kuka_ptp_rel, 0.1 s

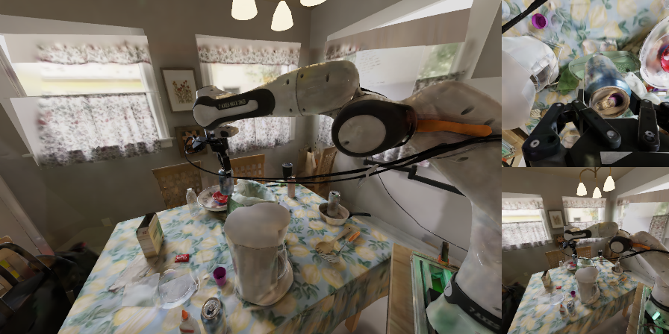R joints 13 46 -9 -50 -1 94 125, 750 74 389, -2 -12 -99, 89 -45 4, 66. Camera 228 478 663, 63 -69 -36, -75 -66 -7

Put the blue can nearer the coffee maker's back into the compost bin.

PTP_REL {A1 -0.90, A2 -0.34, A3 -0.13, A4 -0.16, A5 0.10, A6 -0.04, A7 -1.58}
GRIP(65.8)
